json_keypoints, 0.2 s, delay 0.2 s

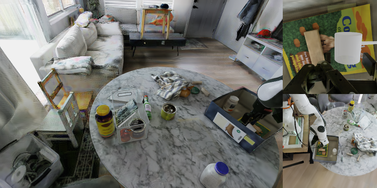R 361 -261 54, 0 -1 -100, 35 94 -1, 58. Camera 369 472 601, 59 -50 -63, -62 -78 5
{"arm": {"points": [361.1, -259.8, 174.4, 347.5, -297.7, 54.8, 374.9, -224.2, 54.1]}}

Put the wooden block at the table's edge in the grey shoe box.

{"arm": {"points": [360.1, -198.2, 274.7, 351.3, -236.8, 154.8, 368.8, -160.4, 154.6]}}
